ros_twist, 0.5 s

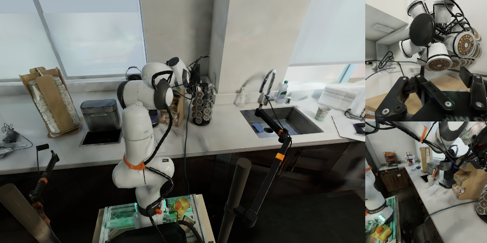R 661 -339 323, 49 -44 -75, -79 14 -60, 69. Camera -516 -86 915, 79 -12 -59, -15 -99 0

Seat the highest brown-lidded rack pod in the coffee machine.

twist: {linear: {x: -0.001, y: 0.001, z: 0.000}, angular: {x: -0.01, y: 0.00, z: -0.01}}
gripper: {position: 0.068}
